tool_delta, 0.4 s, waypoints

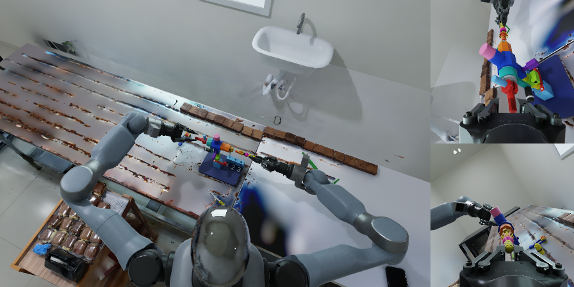R 183 1024 625, -91 5 42, 37 54 75, 14. L -73 1018 730, 86 49 12, -31 70 -64, 29. Camera 1229, 1 83 56, 100 -2 0

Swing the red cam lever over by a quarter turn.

R499501510500500500486 L500500500500500500501
